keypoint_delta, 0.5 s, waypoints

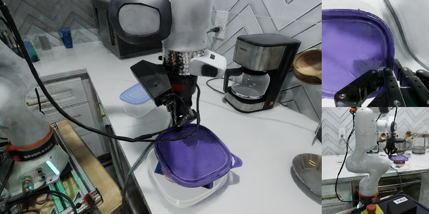R 39 312 358, -2 100 3, -42 -3 91, 11. Camera 398, -1 57 82, 100 2 0

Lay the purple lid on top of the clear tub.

R478504479499500505509502484
